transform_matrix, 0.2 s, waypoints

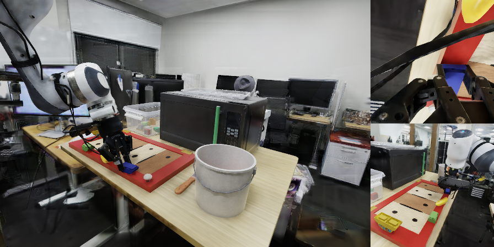R 428 -89 40, 7 -40 -91, 98 18 -1, 30. Camera 74 -554 354, 81 52 -27, 55 -83 5
matrix: -0.163 0.984 0.066 0.428 0.898 0.175 -0.405 -0.089 -0.410 -0.006 -0.912 0.040; gripper: 0.030

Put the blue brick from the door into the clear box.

matrix: -0.163 0.984 0.065 0.426 0.897 0.176 -0.405 -0.089 -0.410 -0.007 -0.912 0.045; gripper: 0.000
